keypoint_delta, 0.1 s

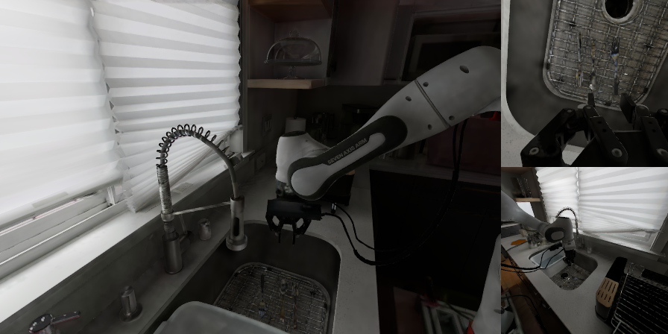R 116 488 638, 1 100 1, -99 1 17, 40. Camera 549, 0 36 93, 100 0 0

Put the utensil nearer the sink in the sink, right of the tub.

R501497498494501499503500497
